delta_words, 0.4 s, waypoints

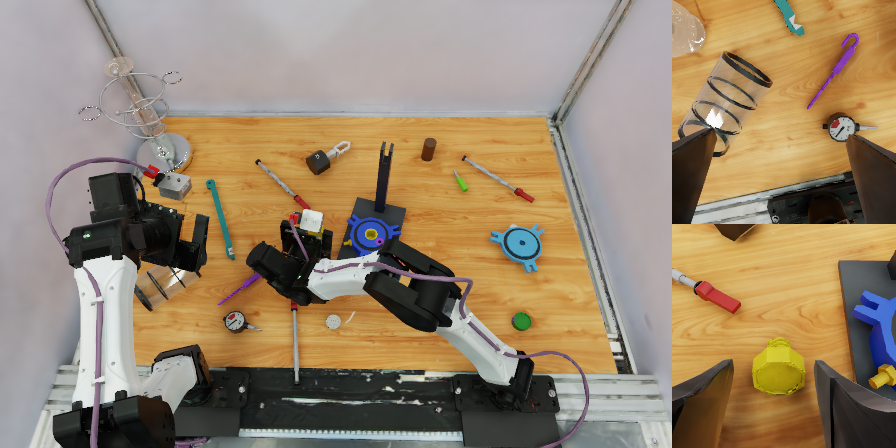R -69 923 513, 25 22 94, 97 2 -26, 60. L -311 757 387, 16 82 55, 96 -1 -27, 93. Camera 962, -2 86 50, 100 2 0

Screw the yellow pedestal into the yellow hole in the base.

R right 2 down 7 tipnear 2 ccw 1 tipright 1 open 1 L right 0 tipaway 0
